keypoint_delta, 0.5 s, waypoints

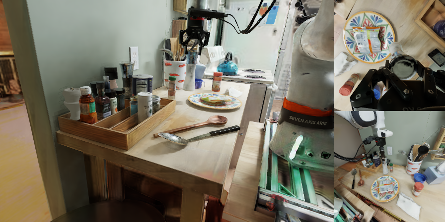R 122 56 927, -2 100 -2, -98 -2 -18, 65. Camera 293, 1 35 94, 100 -3 0

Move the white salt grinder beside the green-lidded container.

R488513607465497499545501508
